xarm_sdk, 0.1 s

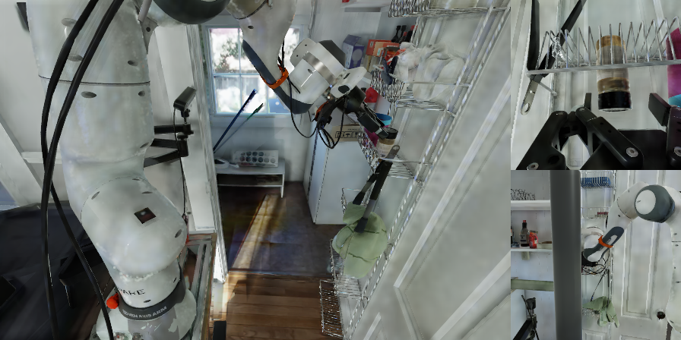R 611 319 335, 74 -29 -61, 37 93 1, 73. Camera 192 -282 592, 6 84 -53, 100 -6 0
arm.set_servo_cartesian([611.4, 318.6, 335.3, 179.1, 52.7, 157.5])
arm.set_gripper_position(704)

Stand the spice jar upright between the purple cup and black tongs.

arm.set_servo_cartesian([567.2, 327.6, 352.0, 179.8, 52.9, 157.5])
arm.set_gripper_position(700)
